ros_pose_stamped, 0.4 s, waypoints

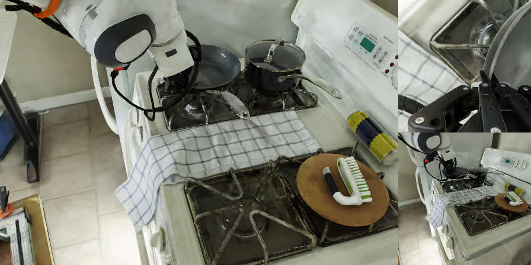R 536 216 123, 31 24 -92, 73 56 39, 5. Camera 273 -395 603, 32 65 -69, 90 -44 0
pose: {position: {x: 0.5363, y: 0.2157, z: 0.1231}, orientation: {x: 0.432, y: 0.880, z: 0.179, w: 0.088}}
gripper: {position: 0.0049}

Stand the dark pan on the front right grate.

pose: {position: {x: 0.5134, y: 0.0633, z: 0.1275}, orientation: {x: 0.378, y: 0.905, z: 0.180, w: 0.073}}
gripper: {position: 0.0000}
